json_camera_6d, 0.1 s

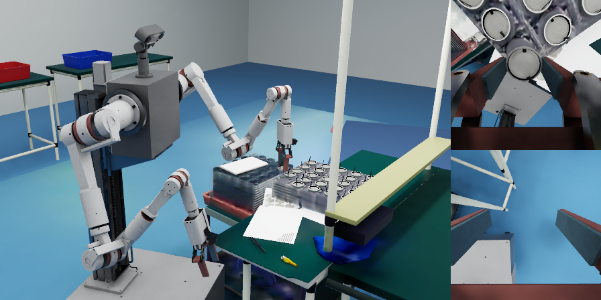R -44 372 1533, 27 93 26, -33 34 -88, 78. L 240 67 2031, 0 94 34, 25 33 -91, 47. Base. Camera 902, 0 -94 -34
{"right": {"position": [-0.044, 0.372, 1.533], "rotation": [0.906, -0.154, -0.394, -0.326, 0.340, -0.882], "gripper": 0.078}, "left": {"position": [0.240, 0.067, 2.031], "rotation": [0.967, -0.087, 0.238, 0.254, 0.326, -0.911], "gripper": 0.047}, "base": [0.000, 0.000, 0.000]}

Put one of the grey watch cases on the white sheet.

{"right": {"position": [-0.044, 0.372, 1.534], "rotation": [0.906, -0.155, -0.395, -0.326, 0.340, -0.882], "gripper": 0.078}, "left": {"position": [0.225, 0.081, 1.993], "rotation": [0.967, -0.086, 0.240, 0.255, 0.326, -0.910], "gripper": 0.027}, "base": [0.000, 0.000, 0.000]}
